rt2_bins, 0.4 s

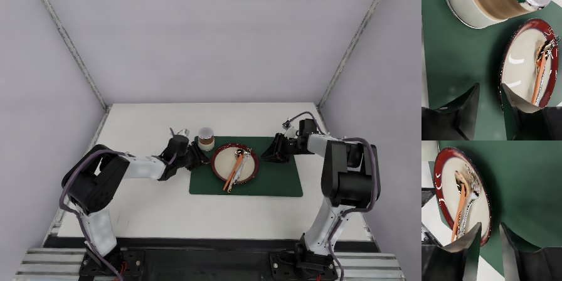R 387 -236 55, 41 64 -65, -1 -71 -71, 27. L 381 17 38, 65 -49 -58, 1 -76 66, 27. Camera -114 -34 796, 62 3 -78, 2 -100 -2

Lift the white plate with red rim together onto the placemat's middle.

0 128 128 128 128 128 128 180 127 127 127 127 128 127 177
